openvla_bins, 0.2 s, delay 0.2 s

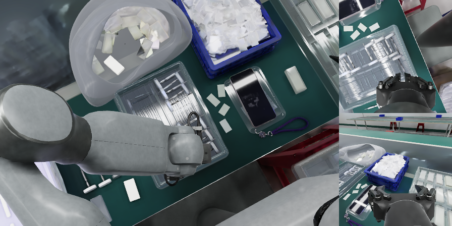R 428 -173 984, -64 -38 66, 62 -77 16, 89. L 9 136 1054, 0 20 98, 7 98 -20, 14. Camera 1144, 0 -20 -98

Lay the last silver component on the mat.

128 128 128 128 128 128 255 130 127 129 129 125 117 41
